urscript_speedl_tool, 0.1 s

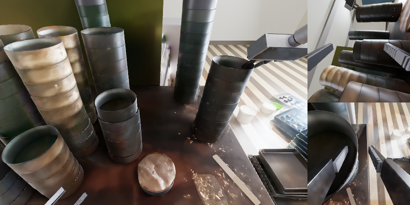R 383 248 542, -5 74 67, 100 4 4, 38. L -207 424 142, 59 -29 75, 18 96 23, 92. Base. Head -4 39. Camera 634, 0 63 78, 100 -1 0

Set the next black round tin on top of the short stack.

speedl(in_tool([0.000, 0.000, 0.000, 0.00, 0.00, 0.00]), a=5) # right
rq_move(255) # right
speedl(in_tool([0.000, 0.000, 0.000, 0.00, 0.00, 0.00]), a=5) # left
rq_move(0) # left
set_base([0.000, 0.000, 0.00])
set_head([0.00, 0.00])
